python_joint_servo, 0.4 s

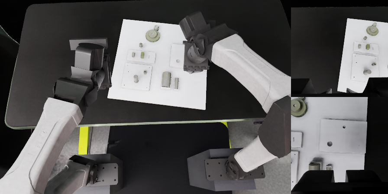R joints 24 100 80 -52 11 27, 329 -118 112, 36 -5 -93, -10 -100 1, 0. L joints -17 66 53 -34 -12 -12, 294 187 160, 70 0 -72, -1 -100 -1, 30. Camera -8 54 786, 35 -1 -94, -4 -100 0
right.servo_j([0.415, 1.742, 1.397, -0.910, 0.184, 0.480])
right.gripper.move(0.000)
left.servo_j([-0.301, 1.157, 0.931, -0.595, -0.206, -0.207])
left.gripper.move(0.030)

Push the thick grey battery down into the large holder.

right.servo_j([0.466, 2.081, 1.776, -1.140, 0.084, 0.622])
